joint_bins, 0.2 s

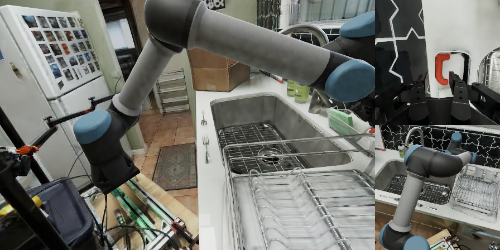R joints -237 -44 70 -141 -85 82, 592 -628 111, 30 -29 -91, -60 68 -42, 34. Camera -112 -623 429, 56 70 -45, 72 -68 -17

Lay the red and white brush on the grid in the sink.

128 137 123 124 128 128 103
